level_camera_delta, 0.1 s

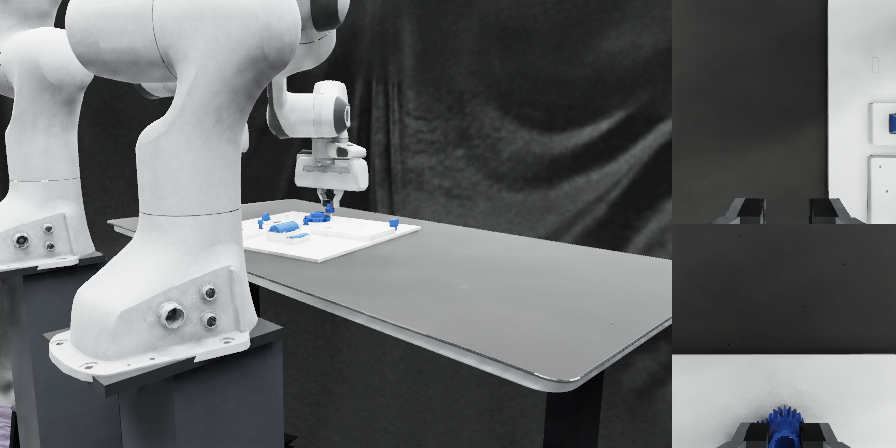R -15 188 1344, 0 100 -1, 81 0 -59, 15. L -290 97 1316, 0 100 0, 81 0 -58, 22. Camera 235, 0 18 98, 100 0 0

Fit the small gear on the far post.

R500504501501500500485 L500500500500500500502
